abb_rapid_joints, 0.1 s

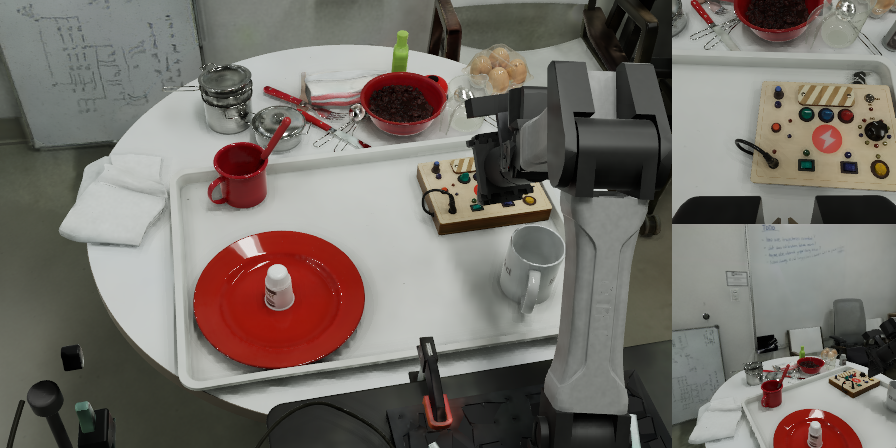R joints -14 128 72 8 -13 -12, 492 -94 121, 69 6 -72, 5 -100 -3, 5. Camera -277 288 947, 67 -13 -73, -20 -98 0
MoveAbsJ [-14.3,127.8,71.9,8.2,-13.2,-11.5], vmax, fine, tool0;
g_MoveTo 5.2;

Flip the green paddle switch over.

MoveAbsJ [-16.6,129.5,74.4,10.0,-12.3,-11.6], vmax, fine, tool0;
g_MoveTo 3.9;
